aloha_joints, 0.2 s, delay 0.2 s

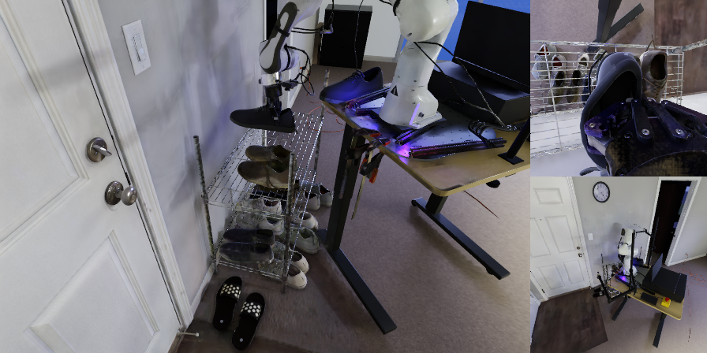R joints -64 51 9 -111 6 146 -23, 312 -394 -108, -2 31 -95, 63 74 23, 7. Camera 827 752 570, -29 -73 -62, -93 37 0
[-1.111, 0.899, 0.149, -1.945, 0.103, 2.542, -0.402, 0.08]

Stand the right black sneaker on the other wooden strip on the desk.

[-1.024, 0.771, 0.167, -2.018, 0.061, 2.497, -0.341, 0.00]
